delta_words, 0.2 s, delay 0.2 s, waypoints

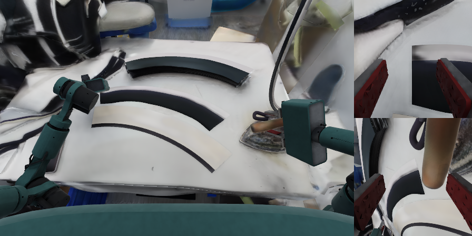R 283 454 267, -23 72 65, 23 69 -69, 55. L -366 544 491, -18 75 63, 96 0 28, 40. Base. Head 0 58. Camera 607, -1 85 53, 100 2 0

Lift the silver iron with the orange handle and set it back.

R right 9 down 2 away 1 tipaway 0 open 1 L right 0 tipaway 0 close 1 B500500500 E500500
